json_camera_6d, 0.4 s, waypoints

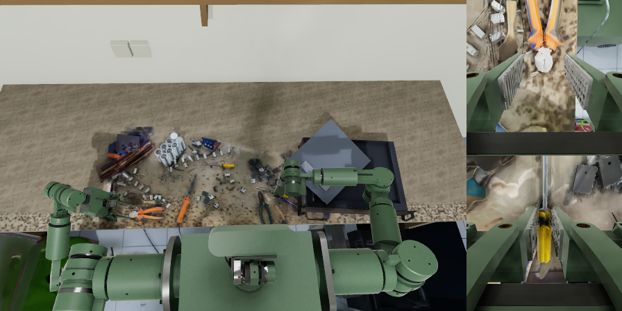R 203 173 1301, -2 40 92, 29 -88 39, 15. L -462 237 1191, 33 37 87, 3 92 -40, 45. Camera 1283, 2 -40 -92
{"right": {"position": [0.203, 0.173, 1.301], "rotation": [-0.957, -0.271, 0.102, 0.290, -0.876, 0.387], "gripper": 0.015}, "left": {"position": [-0.462, 0.237, 1.191], "rotation": [0.945, -0.155, -0.287, 0.029, 0.917, -0.398], "gripper": 0.045}}

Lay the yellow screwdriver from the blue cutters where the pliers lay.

{"right": {"position": [0.193, 0.155, 1.248], "rotation": [-0.958, -0.269, 0.103, 0.288, -0.876, 0.387], "gripper": 0.000}, "left": {"position": [-0.462, 0.238, 1.191], "rotation": [0.945, -0.155, -0.288, 0.030, 0.917, -0.397], "gripper": 0.046}}
